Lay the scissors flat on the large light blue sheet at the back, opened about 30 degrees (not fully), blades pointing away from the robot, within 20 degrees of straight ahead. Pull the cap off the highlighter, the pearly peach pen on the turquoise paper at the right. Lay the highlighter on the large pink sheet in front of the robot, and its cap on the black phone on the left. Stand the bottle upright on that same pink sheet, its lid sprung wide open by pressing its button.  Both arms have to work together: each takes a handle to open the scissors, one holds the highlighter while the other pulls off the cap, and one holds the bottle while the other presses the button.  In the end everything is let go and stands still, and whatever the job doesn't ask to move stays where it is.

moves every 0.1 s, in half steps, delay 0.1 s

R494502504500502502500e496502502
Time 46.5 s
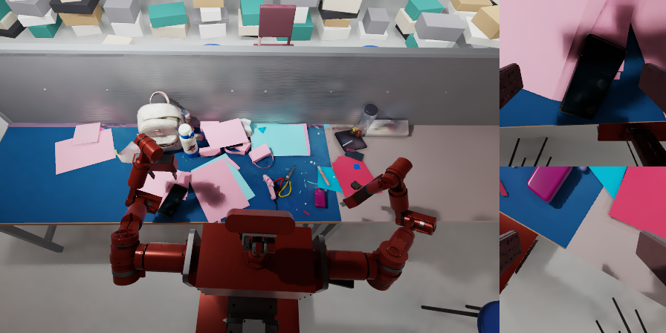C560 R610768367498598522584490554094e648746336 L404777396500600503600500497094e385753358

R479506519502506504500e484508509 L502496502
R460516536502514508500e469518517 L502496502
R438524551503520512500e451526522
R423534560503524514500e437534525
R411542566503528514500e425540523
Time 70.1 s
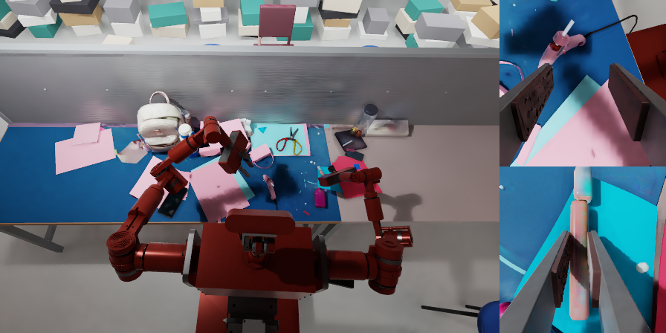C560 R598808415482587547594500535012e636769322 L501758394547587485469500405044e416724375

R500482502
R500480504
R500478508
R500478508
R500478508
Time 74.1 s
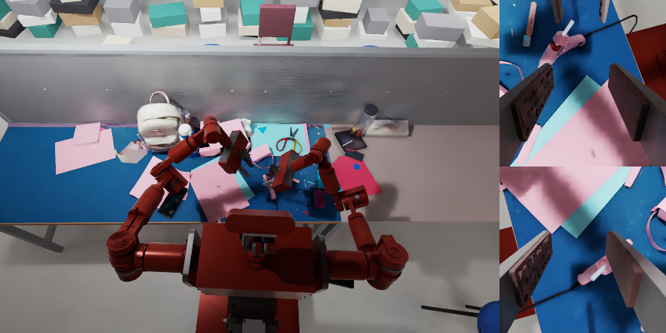C560 R519767388452586515531501595043e593751354 L501758394547587485469500405044e416724375

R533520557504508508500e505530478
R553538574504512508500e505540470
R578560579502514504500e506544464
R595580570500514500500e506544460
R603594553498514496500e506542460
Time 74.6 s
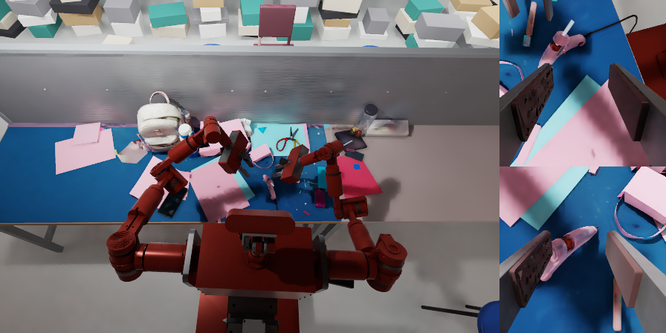C560 R532777405450584522538499593043e594760347 L501758394547587485469500405044e416724375

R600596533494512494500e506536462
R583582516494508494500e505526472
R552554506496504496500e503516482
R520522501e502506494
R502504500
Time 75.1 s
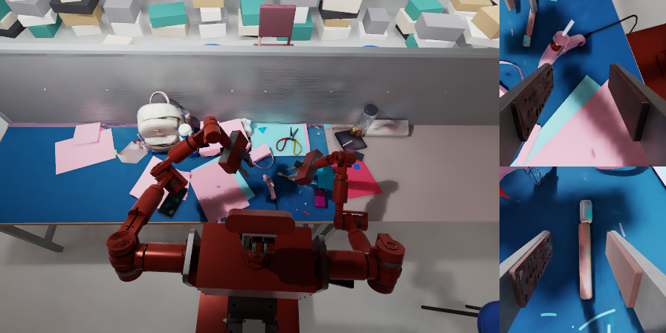C560 R552796411455587522544500590043e595767340 L501758394547587485469500405044e416724375

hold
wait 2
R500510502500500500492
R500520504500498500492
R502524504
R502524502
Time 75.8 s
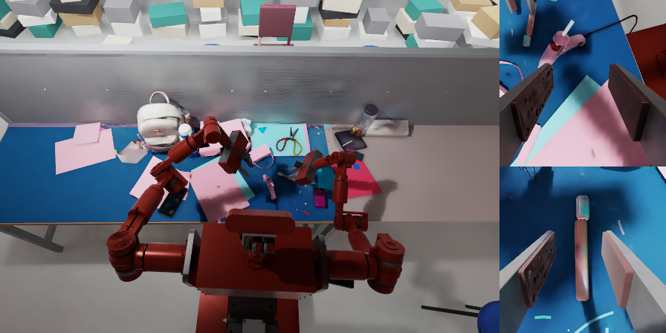C560 R552798412455587522544500590036e595768339 L501758394547587485469500405044e416724375

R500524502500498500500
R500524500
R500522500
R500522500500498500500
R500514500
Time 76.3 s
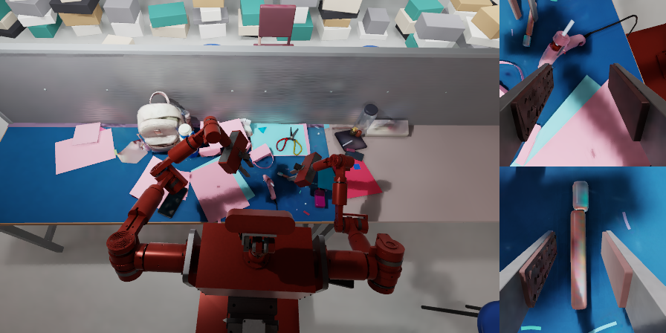C560 R553804413455587522543500590035e596769337 L501758394547587485469500405044e416724375

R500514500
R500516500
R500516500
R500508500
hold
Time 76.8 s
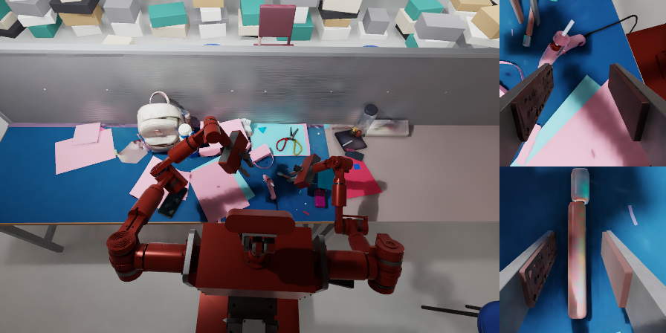C560 R553808413455587521543500590035e596770336 L501758394547587485469500405044e416724375

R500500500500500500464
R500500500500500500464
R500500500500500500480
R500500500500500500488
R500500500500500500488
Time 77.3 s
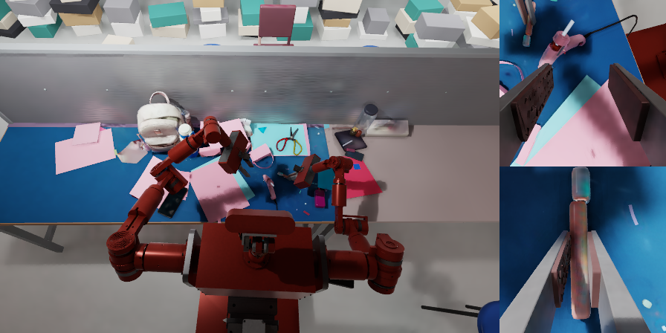C560 R553808413455587521543500590012e596770336 L501758394547587485469500405044e416724375

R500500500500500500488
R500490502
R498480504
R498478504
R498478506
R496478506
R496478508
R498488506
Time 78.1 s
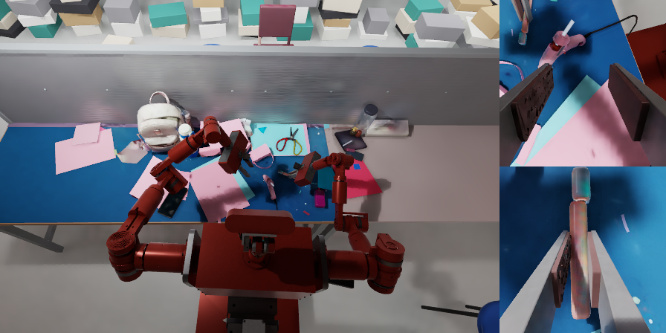C560 R552803414455587521542501591012e596768339 L501758394547587485469500405044e416724375

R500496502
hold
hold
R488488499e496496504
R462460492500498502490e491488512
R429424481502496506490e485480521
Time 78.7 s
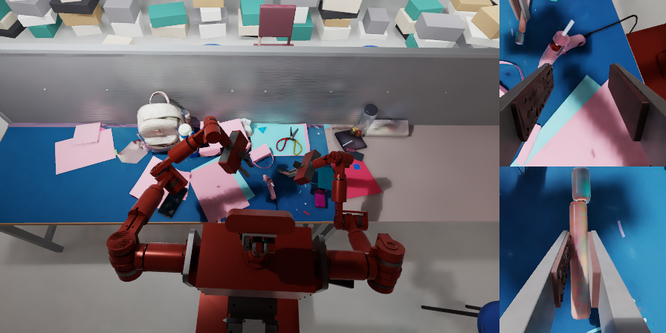C560 R550800414455587521543501590012e595766340 L501758394547587485469500405044e416724375

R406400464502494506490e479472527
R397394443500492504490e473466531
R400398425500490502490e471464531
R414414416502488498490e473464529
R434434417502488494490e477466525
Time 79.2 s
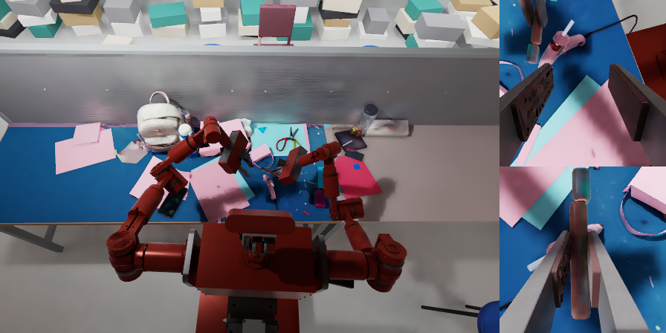C560 R526776400450585518538502593012e589759347 L501758394547587485469500405044e416724375

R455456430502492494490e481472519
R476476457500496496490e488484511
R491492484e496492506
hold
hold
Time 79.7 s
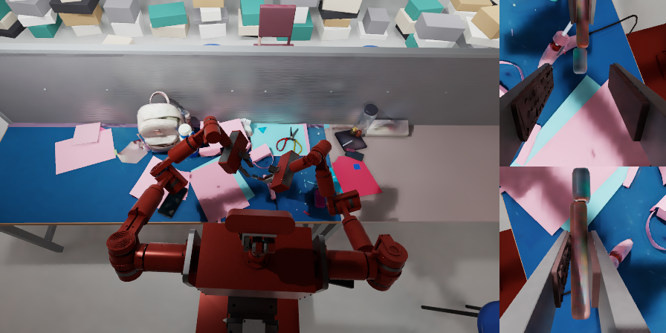C560 R518767388452586516533501594012e586754351 L501758394547587485469500405044e416724375

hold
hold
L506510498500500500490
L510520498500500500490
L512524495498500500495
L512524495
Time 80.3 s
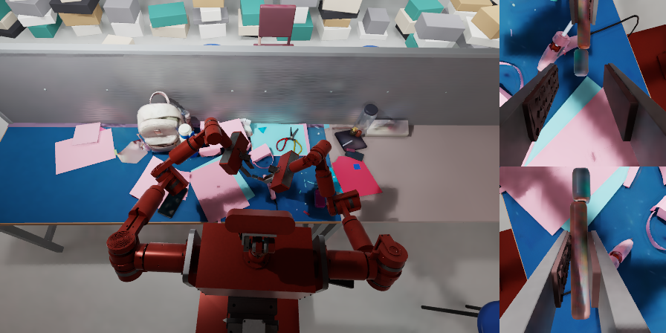C560 R518767388452586516533501594012e586754351 L502760394547587485470500405035e416726374

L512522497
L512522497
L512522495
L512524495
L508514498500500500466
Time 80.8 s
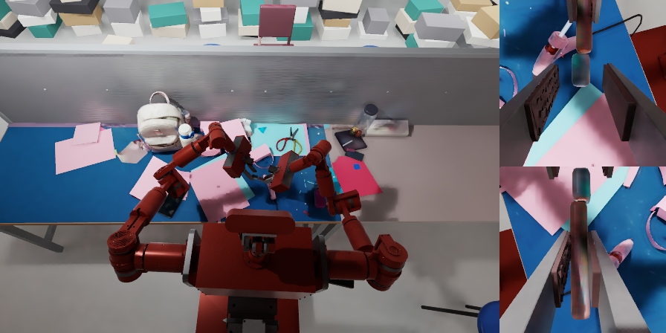C560 R518767388452586516533501594012e586754351 L505766393547587484469499405034e418729373

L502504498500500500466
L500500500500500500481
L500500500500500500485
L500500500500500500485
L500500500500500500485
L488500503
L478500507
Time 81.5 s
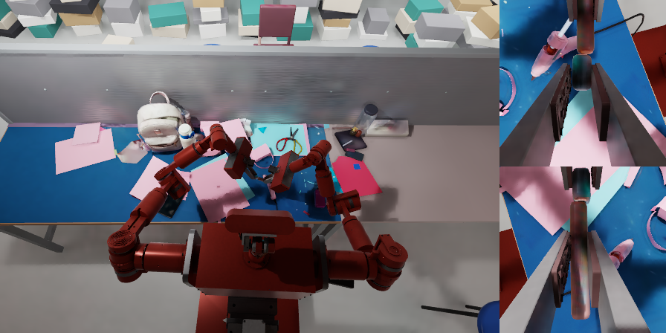C560 R518767388452586516533501594012e586754351 L505767393547587485469500405015e418730373

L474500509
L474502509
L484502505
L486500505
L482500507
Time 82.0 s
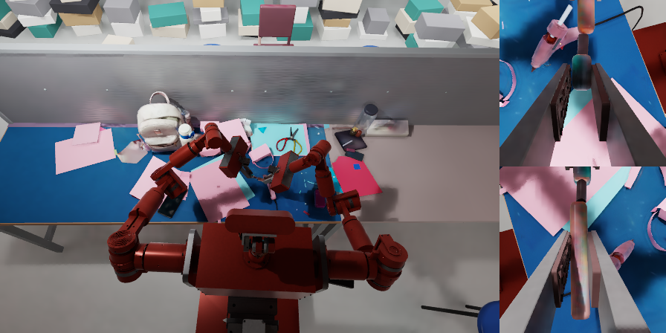C560 R517767388452586516533501595012e586754351 L501767394547587484469500405015e415730373

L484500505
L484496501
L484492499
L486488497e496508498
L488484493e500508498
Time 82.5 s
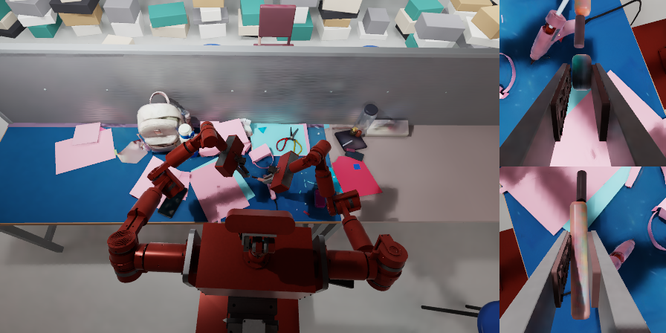C560 R518767387452587516533501595012e586754351 L496767395547587484469500405015e411730373

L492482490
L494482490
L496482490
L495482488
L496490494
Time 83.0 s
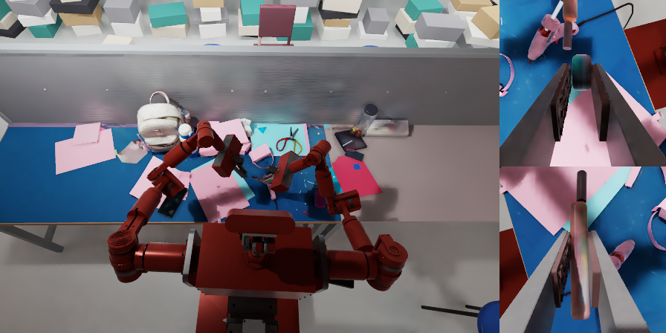C560 R518767387452587516533501595012e586754351 L494762392547587484469499405015e411731373

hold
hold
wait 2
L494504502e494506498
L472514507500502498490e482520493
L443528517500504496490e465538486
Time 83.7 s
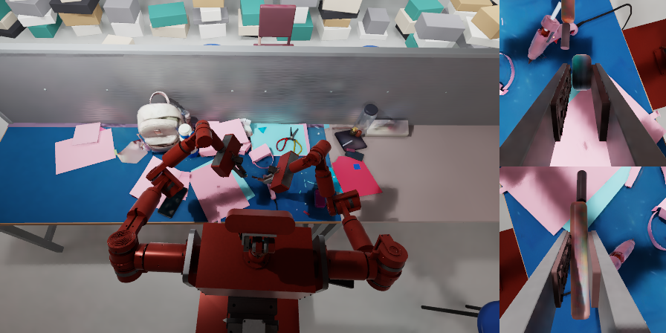C560 R518767387452587516533501595012e586754351 L493762392547587484469500405015e409732373

L415544522498504496490e453552478
L391560521498506496490e440562469
L371572514498506496490e432570459
L352580505498506496490e425570447
L340582493500506498490e423566439
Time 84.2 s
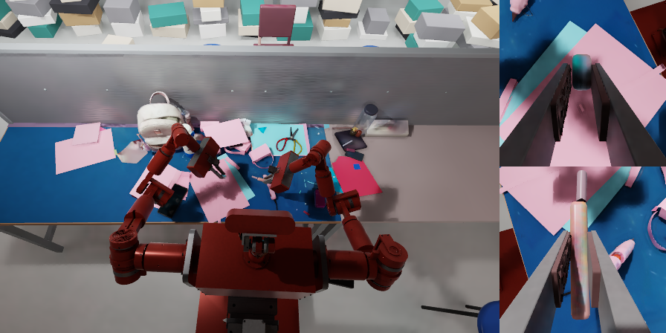C560 R518767387452587516533501595012e586754351 L466775396550585481463501407015e395745365

L333582480500506502490e425560433
L334578466500506504490e429552431
L344568455500508504490e435542433
L360554450500506506490e443532439
L384540453500506506490e453522446
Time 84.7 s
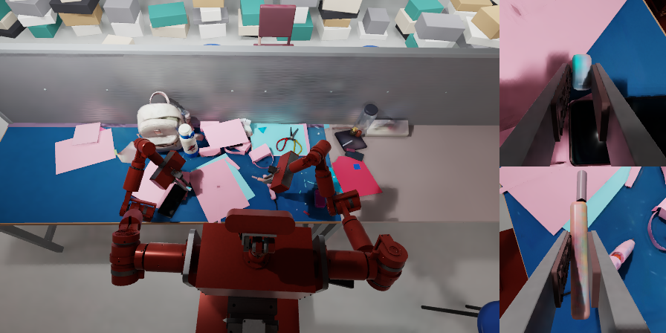C560 R518767387452587516533501595012e586754351 L424794389547586478456501410015e378759349

L412528462500504504490e466514460
L447516476e479508477
L482506491e492502492
hold
hold
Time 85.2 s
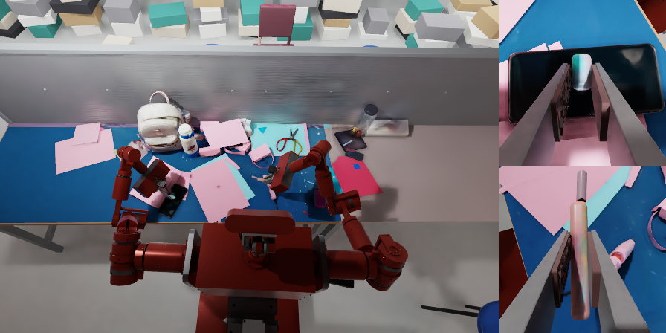C560 R518767387452587516533501595012e585754351 L408799382544587477454500411015e371762341

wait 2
R490506500e498500500
R460524500e490502496
R424546498498502500490e480504495
R398568495498504500490e470504491
R387586491498504498490e465504490
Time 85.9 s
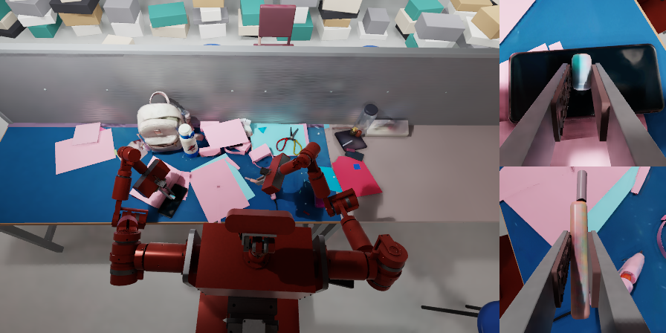C560 R507774388453586516535501594012e583755350 L408799382544587477454500411015e371762341

R389596487498506498490e465504490
R401598487502506500490e469504489
R419590490504506500490e473506489
R442570493502506500490e478502491
R466542496e486500495
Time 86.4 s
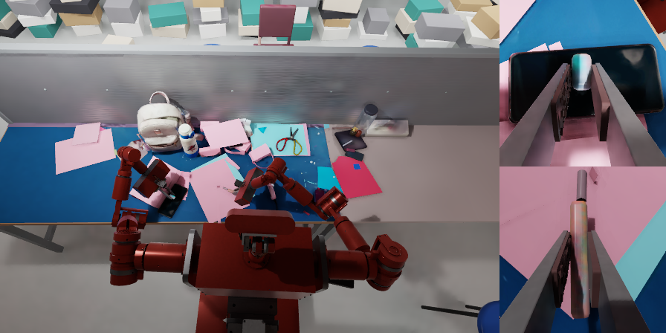C560 R482797386454587520540500592012e576756348 L408799382544587477454500411015e371762341

R488516499e496500498
R498504498
hold
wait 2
R500508500 L498510500
R500516500 L500518500
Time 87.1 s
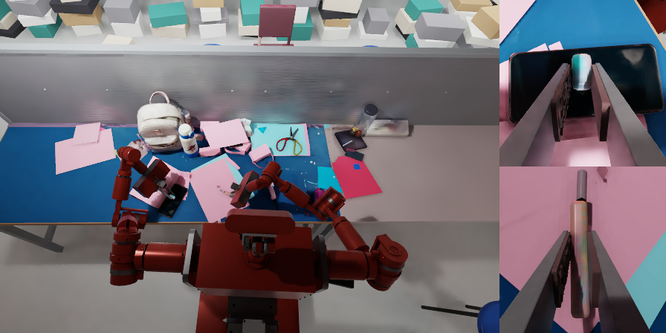C560 R479802385454587520541500591012e574756347 L408800382544587477454500411015e371762341

R500520500 L500520500
R500522500e495520480 L500520500
R500522500e493520478 L500520500
R500522498 L500522500
R500512498 L500512500
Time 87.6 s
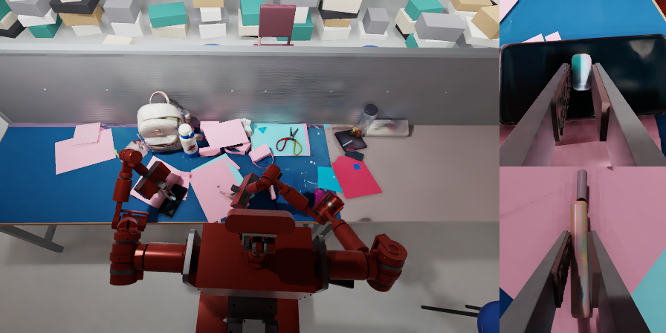C560 R479807385454587520540501591012e573759344 L408805383544587478454500411015e371763339

hold
R500500500502500500520 L500500498500502500519
R500500500502500500520 L500500500500502500519
R502502500500500500512 L500500500500500500512
hold
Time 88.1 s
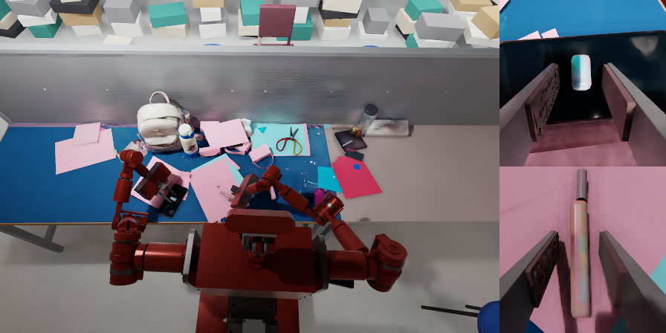C560 R479808385454587520541501591031e573760343 L408806382544587477454500411033e371764339

hold
hold
R500488502 L500490500504504506540
R500478502 L500482500511508514540
R500478502 L498478502515508515540
R502478506 L498478502515508515525
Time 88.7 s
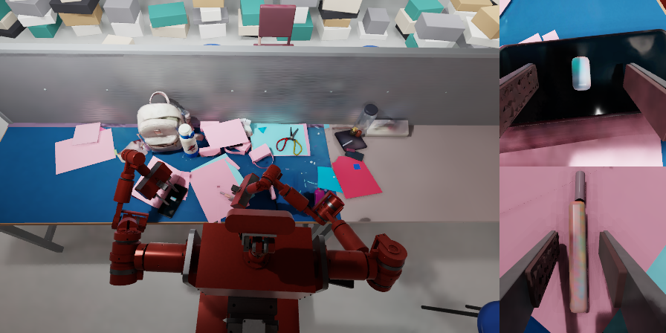C560 R479806385454587520541500591031e573759344 L408803382538590480451502413076e371764339

R502476508 L500478500513508515510
R502476510 L498476500513508515500
R505478512e492494500 L498476502515508515500
R505480512e490496498 L498478502515508515500
R502488506 L500488500506504508500
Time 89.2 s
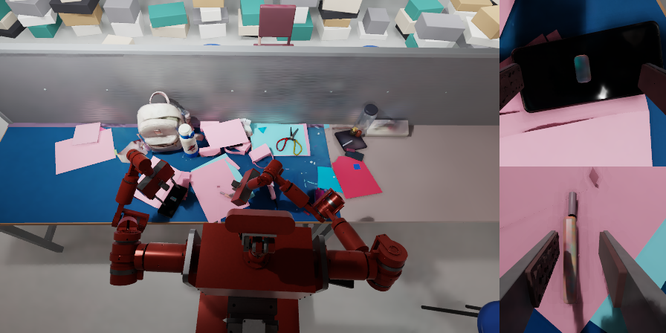C560 R480799388454586520541500591031e572757346 L407797383524597490444505417093e371763341

L500496500
hold
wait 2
L504500506502502502500e504500504
L513504527504504506500e517496519
L526506553508506510500e536490536
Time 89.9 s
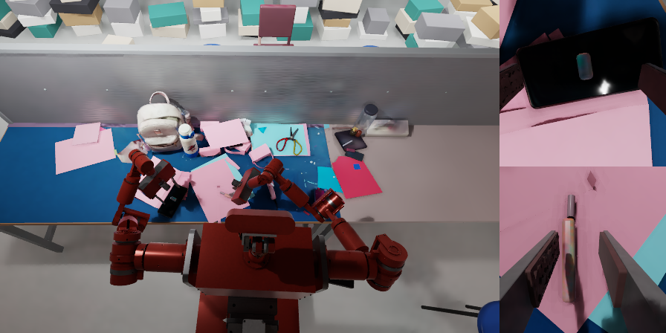C560 R480798388454586520541501591031e572757346 L408797384520598492442505419093e373762343

L540502576513508515500e552484550
L548494594517512521500e565474561
L553482608523518527500e575466567
L555466618530520535500e581456566
L556446622536522538500e583448562
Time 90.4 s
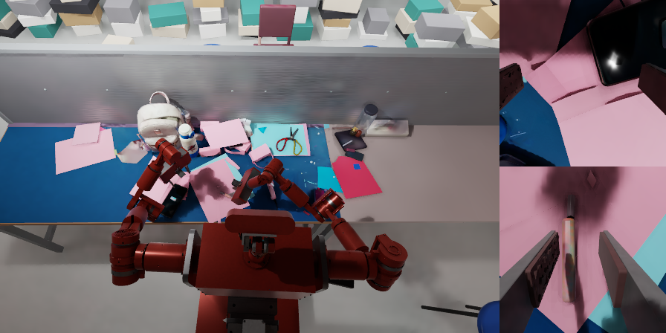C560 R480798388454586520541501591031e572757346 L419795407500600506432504427093e388756356

L553426618538522538500e581444554
L549416608538520538500e576444545
L544412590536518534500e564448533
L537422566529514527500e549458522
L524450539519508517500e529474513
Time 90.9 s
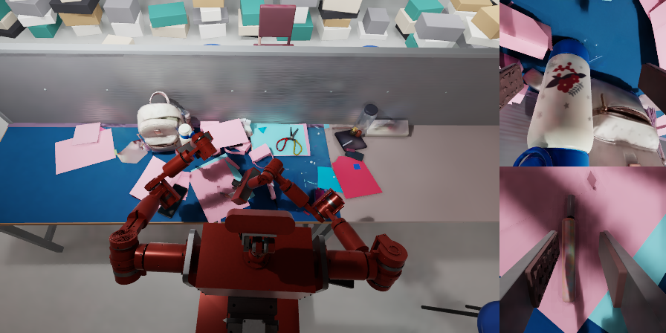C560 R480798388454586520541501591031e572757346 L431776434472588539419501441093e406743368

L509480516506504506500e510490506
L502496504
hold
hold
hold
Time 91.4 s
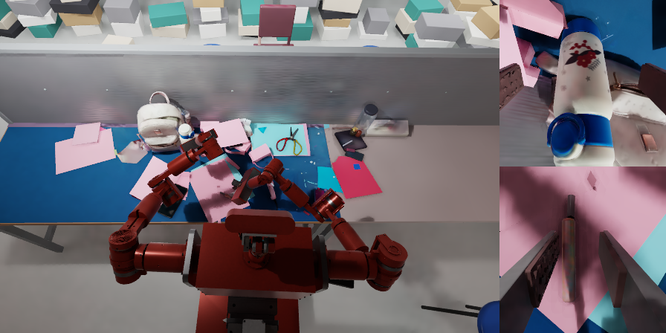C560 R480798388454586520541501591031e572757346 L433772437469584544417499444093e409741370

R504494504502500502500 L494506506512500507500
R508486508502500506500 L490514510523500515500
R510482508502500508500 L491520512523500517500
R512482507504500508500 L489516515523500517500
R510482508504500508500 L489516515525500517500e509550472
R510482510502500508500 L489516515525500517500e512558465
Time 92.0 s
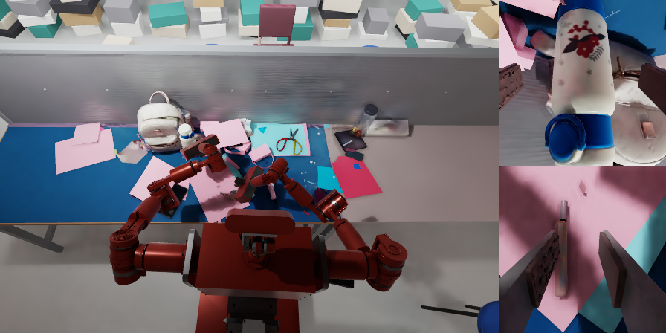C560 R482795390450583523541500591031e576758346 L431774441459569560417500444093e408747366

R508482510502500508500 L491518512523500517500
R508482510502500508500e510512492 L489514515525500517500
R508480508504500508500e508514490 L489514515525500517500e503542470
R506480508504502508500 L487514515523500519500e508544464
R506482510502502508500 L489514515523500517500
